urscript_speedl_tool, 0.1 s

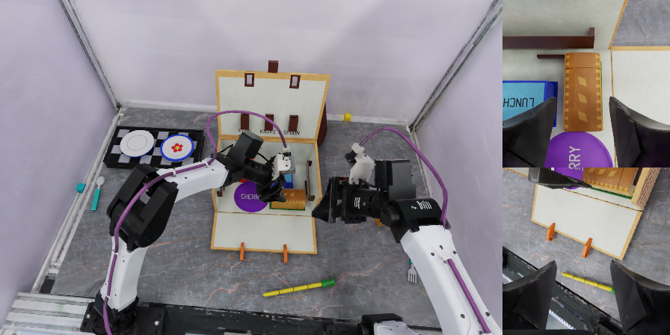R 192 675 326, -51 70 51, 86 45 24, 64. L 107 795 453, 87 49 -4, -4 0 -100, 59. Camera 884, 1 83 55, 100 -2 0

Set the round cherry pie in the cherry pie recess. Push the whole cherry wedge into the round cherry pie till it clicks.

speedl(in_tool([0.008, 0.125, -0.021, -0.17, 0.07, -0.11]), a=5) # right
rq_move(120) # right
speedl(in_tool([-0.002, 0.027, -0.075, 0.04, -0.19, -0.30]), a=5) # left
rq_move(104) # left
